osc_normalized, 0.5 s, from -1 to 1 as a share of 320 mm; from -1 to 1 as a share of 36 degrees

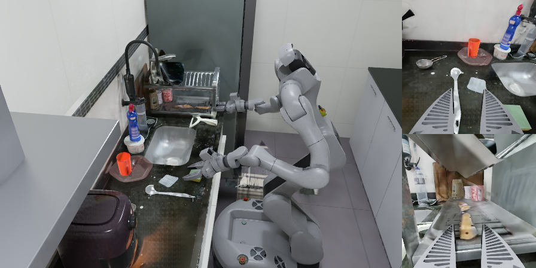R 436 -619 52, 98 -7 -18, -7 -100 0, 59. L 446 206 143, 80 -21 -56, -17 -98 11, 64. Camera 173 1565 1327, 13 -82 -56, -99 -15 0

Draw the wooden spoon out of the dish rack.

[0.001, -0.001, 0.000, -0.008, -0.006, 0.006, 0.67, 0.000, 0.000, 0.000, 0.000, 0.000, 0.000, -0.09]
